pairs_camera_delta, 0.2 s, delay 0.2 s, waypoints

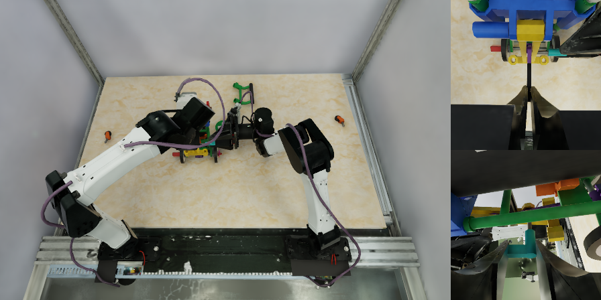R -43 -35 952, -100 4 2, 4 64 77, 32. L -107 -28 850, 1 -18 98, 100 -3 -2, 5. Camera 946, -4 -49 -87

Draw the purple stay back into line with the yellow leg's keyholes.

R: position x=-1 y=+0 z=+0 rotation rx=-0.3 ry=+0.3 rz=+0.4 grip=-12 | L: rotation rx=-0.1 ry=+0.6 rz=+0.1 grip=-5
